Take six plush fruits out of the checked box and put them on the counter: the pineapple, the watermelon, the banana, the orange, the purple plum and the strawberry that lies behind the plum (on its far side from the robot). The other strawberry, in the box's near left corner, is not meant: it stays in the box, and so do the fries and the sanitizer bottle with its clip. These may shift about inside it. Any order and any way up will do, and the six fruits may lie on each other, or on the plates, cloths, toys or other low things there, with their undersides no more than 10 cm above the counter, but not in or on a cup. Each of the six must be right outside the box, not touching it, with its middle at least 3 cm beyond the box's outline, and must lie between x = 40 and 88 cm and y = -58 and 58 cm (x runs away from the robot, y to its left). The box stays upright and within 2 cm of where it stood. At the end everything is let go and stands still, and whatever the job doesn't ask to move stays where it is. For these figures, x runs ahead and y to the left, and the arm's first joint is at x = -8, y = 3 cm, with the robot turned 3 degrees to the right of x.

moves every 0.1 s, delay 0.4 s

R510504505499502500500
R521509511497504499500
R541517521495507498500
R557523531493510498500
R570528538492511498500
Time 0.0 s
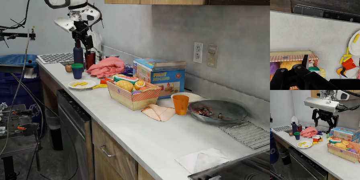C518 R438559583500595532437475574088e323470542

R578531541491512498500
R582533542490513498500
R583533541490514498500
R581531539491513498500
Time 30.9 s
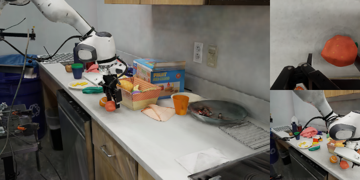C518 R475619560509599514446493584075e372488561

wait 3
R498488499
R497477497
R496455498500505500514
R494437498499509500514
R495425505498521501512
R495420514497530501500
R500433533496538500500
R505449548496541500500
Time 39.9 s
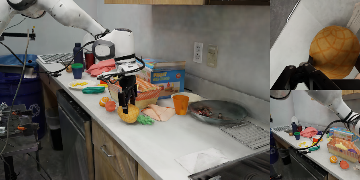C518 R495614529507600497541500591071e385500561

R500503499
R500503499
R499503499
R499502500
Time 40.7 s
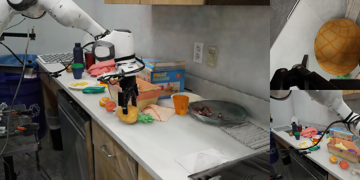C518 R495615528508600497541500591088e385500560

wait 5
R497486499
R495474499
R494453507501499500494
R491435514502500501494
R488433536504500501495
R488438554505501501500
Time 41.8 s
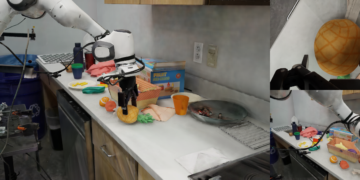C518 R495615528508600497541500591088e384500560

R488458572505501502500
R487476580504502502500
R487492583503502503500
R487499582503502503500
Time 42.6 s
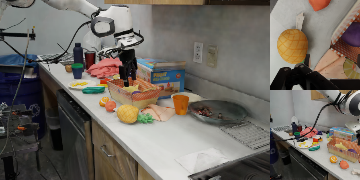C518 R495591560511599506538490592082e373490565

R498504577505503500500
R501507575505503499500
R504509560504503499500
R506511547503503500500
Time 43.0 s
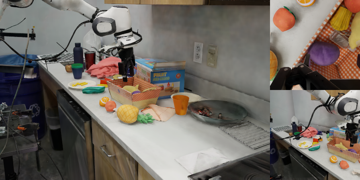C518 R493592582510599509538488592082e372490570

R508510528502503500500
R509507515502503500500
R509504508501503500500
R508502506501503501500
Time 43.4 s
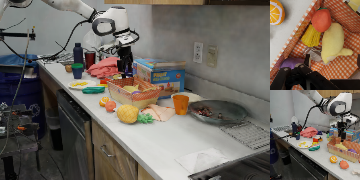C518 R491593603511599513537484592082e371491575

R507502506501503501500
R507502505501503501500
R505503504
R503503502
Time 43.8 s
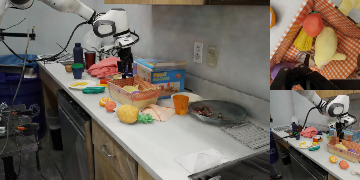C518 R491595607512598513537483591082e372492577

hold
hold
R498498500
R498498500
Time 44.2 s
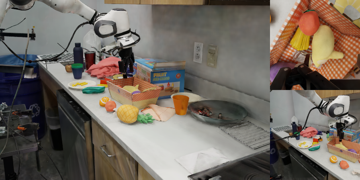C518 R493595608512598514539482590082e373493577

R498498499
R498499499
R498500499
R498500499
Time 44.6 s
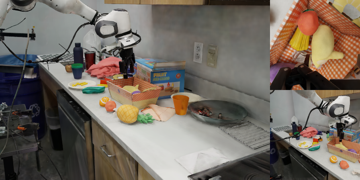C518 R493596608512598513540483590082e373494578

R498500500
R498500500
R500510501499498501500
R503520503498496502500
R503532503497494503500
R505540504497493503500
R506542505498494502500
R508541505499496501500
R509535505500497499500
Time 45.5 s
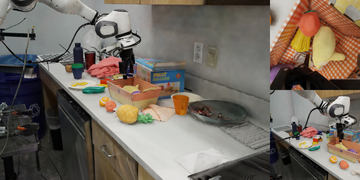C518 R492599608509599512539485591082e374496579

R511531504501497498500
R508520502502498497500
R506512500502498497500
R505505499502498498500
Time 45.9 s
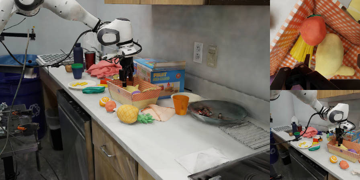C518 R491609609505599510537489592082e377500582

R504502500502498498500
R504501500502498498500
R504501501502498498500
R504501501502498498500
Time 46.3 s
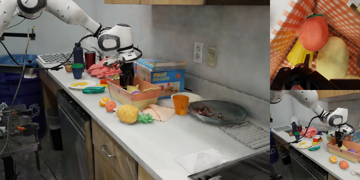C518 R492615609506599509536489593082e379503583

R504501501502498498500
R503501501
hold
hold
hold
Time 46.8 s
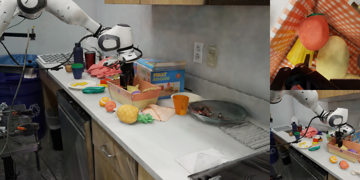C518 R492615609506599510535489593082e380503583

hold
R498500500
R498500499
hold
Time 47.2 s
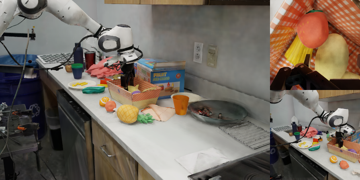C518 R493615609507599511534487593082e380503582

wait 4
R499498500500500500460
R499498500500500500460
R499499500500500500460
R499499500500500500460
R499500500500500500460
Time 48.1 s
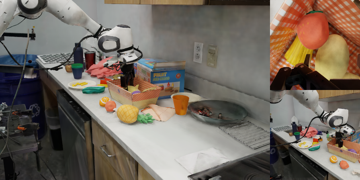C518 R493616609507599511534487593080e380503582

R500501500500500500460
R498489498500500499460
R496477497500500499460
R493458494500500498460
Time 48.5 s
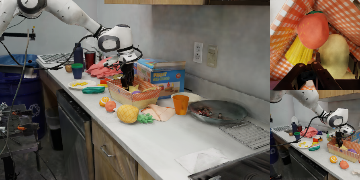C518 R493615609507599511534487593048e380502582

R489443490500500497490
R481434488
R473432486499499498490
R452445488
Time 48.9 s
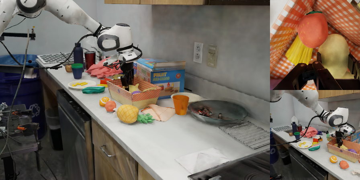C518 R493613609508599512535486593046e378501581

R434459490497499499490
R416478494496499500490
R407490497496499500490
R404499499496499499490
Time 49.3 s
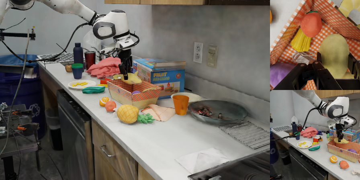C518 R490592607513598515533481593046e368490576

R405504498496499498490
R422519497497499498490
R439532497498499497490
R469547498498499497490
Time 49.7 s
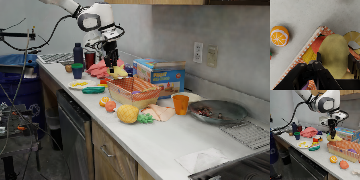C518 R469588608512598513531484594046e355479569

R493557499497499497490
R508554501497500497490
R516551504497500498490
R518544504
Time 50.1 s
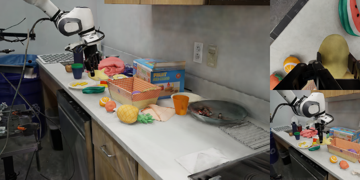C518 R445595609512599512528485595046e343473561

R518537504
R515523502
R512512500
R513503500500500499531
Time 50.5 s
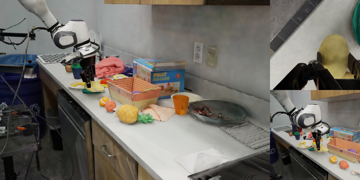C518 R441610608513599510527486595046e347475566

R513499501500500499531
R513498501500500499531
R512498502500500499523
R512498502500500499514
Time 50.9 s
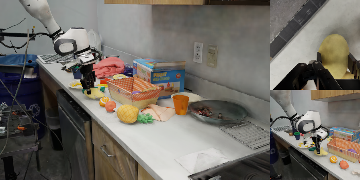C518 R441618608513599509527488595046e351478571

R512499502
R512499502
R510500502
R507501502
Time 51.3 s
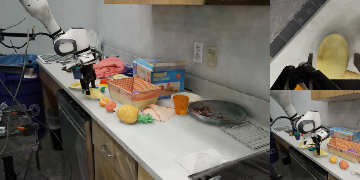C518 R441618608513599509527488595075e351478571

R503503501
R501503501
R499502500
hold
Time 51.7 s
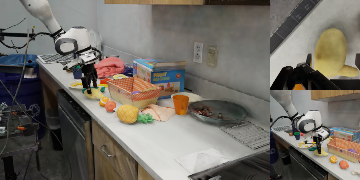C518 R444617608515598510527487595078e351478571

hold
R498499500
R498499500
R498499500
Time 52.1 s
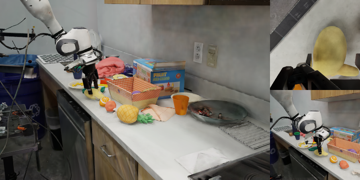C518 R445618608515599509527488596078e352479572

R499499500
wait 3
R498486499
R496474498
R500451495498493499506
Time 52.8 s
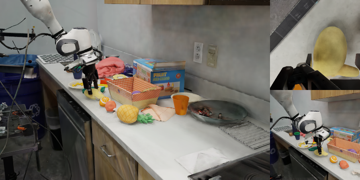C518 R445618608514599509527488595078e352479572

R503433490495487497506
R514430485491475496500
R522436482488467495500
R540454475485461494500
R556471469484459494500
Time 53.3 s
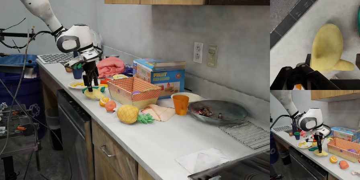C518 R446609608514599508521489597084e349477568

R570488463483459494500
R579499460482460494500
R584508460481459494500
R586512463480458494500
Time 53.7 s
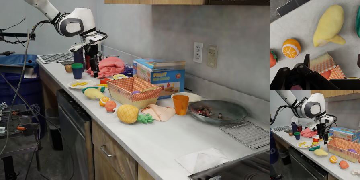C518 R454591604517599504486498599084e346474563

R584516468481459494500
R582518473483460494500
R570518481487467494500
R558517486490474495500
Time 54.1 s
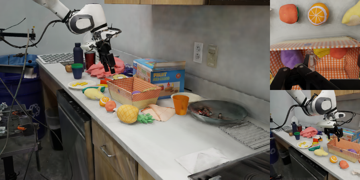C518 R475589591522597497448515584084e354478566

R539513494494484496500
R525508501497491497500
R516504505498495497500
R511502506499497497500
